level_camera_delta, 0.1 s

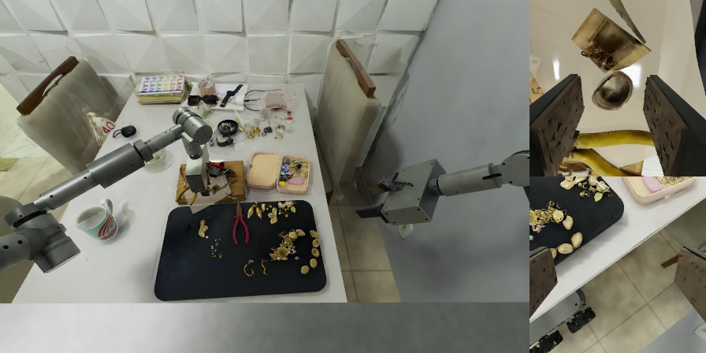R 266 550 355, -47 82 33, 57 0 82, 78. L -205 698 506, 0 100 0, 8 0 -100, 38. Base. Head 0 52. Camera 720, 0 78 62, 100 1 0

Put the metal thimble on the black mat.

R500500500 L500500500500500500494
